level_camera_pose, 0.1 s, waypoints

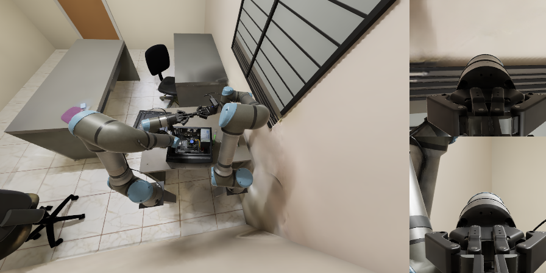R -35 684 577, -89 -14 -43, -43 0 90, 1. L -59 684 565, 89 14 43, -43 0 90, 12. Camera 1075, 5 87 50, 100 -6 0
R491671394411486457457500590001 L485671391589514543457500590012

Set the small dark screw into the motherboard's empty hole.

R491671394411486457457500590000 L486671392589514543457499590012
